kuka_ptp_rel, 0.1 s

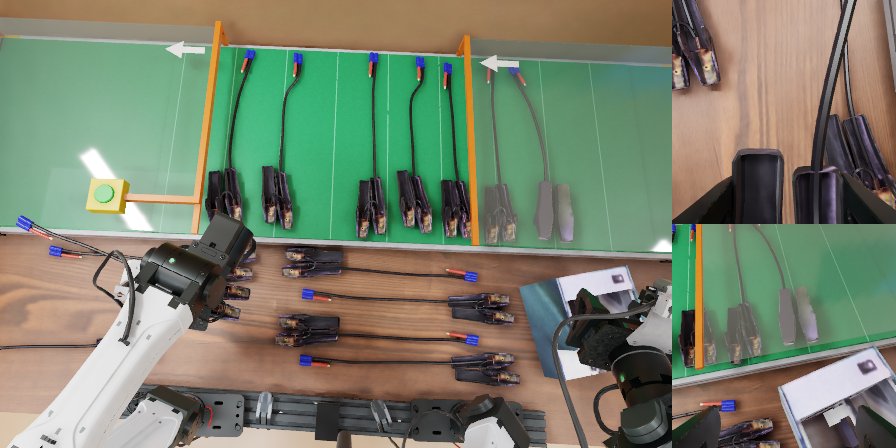R joints -56 47 61 -62 -32 -31, 193 -370 281, 75 -16 -64, -21 -98 0, 67. L joints -22 79 57 -76 -23 -106, 202 241 133, 3 40 -92, 99 -13 -2, 50. Camera 145 3 858, 25 -1 -97, 3 -100 2

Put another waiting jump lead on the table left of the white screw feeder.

R: GRIP(66.5)
L: PTP_REL {A1 2.33, A2 -1.09, A3 -2.94, A4 1.59, A5 0.56, A6 0.06}
L: GRIP(33.7)
